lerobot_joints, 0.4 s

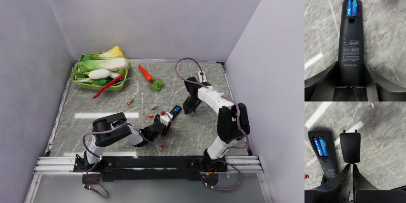R joints 15 97 68 -54 7 54, 293 -216 69, 16 -8 -98, -62 -78 -3, 8. L joints -67 116 42 50 -26 -10, 240 -88 18, 73 -59 -34, -63 -78 0, 47. Camera -181 20 953, 52 -3 -85, -1 -100 2
{"right_j1.pos": 14.9, "right_j2.pos": 96.9, "right_j3.pos": 67.7, "right_j4.pos": -54.3, "right_j5.pos": 6.9, "right_j6.pos": 53.8, "right_grip.pos": 9, "left_j1.pos": -67.3, "left_j2.pos": 115.5, "left_j3.pos": 42.3, "left_j4.pos": 50.3, "left_j5.pos": -26.5, "left_j6.pos": -10.2, "left_grip.pos": 53}

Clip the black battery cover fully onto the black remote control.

{"right_j1.pos": 20.4, "right_j2.pos": 108.2, "right_j3.pos": 83.5, "right_j4.pos": -64.3, "right_j5.pos": 3.4, "right_j6.pos": 60.6, "right_grip.pos": 0, "left_j1.pos": -67.3, "left_j2.pos": 115.5, "left_j3.pos": 42.3, "left_j4.pos": 50.3, "left_j5.pos": -26.5, "left_j6.pos": -10.2, "left_grip.pos": 2}
